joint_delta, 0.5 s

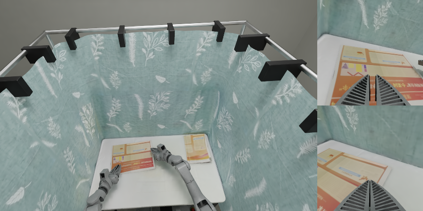R joints -52 -2 -22 -97 6 -55 16, 664 88 49, 65 55 -53, 59 -80 -10, 0. L joints 91 14 -32 -130 -30 60 -23, 523 343 78, 85 -24 -47, -11 -95 28, 12. Camera -44 45 1291, 70 -3 -71, -6 -100 -2

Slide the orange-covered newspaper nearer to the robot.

R423508502386492459465500 L413574585551505521517492
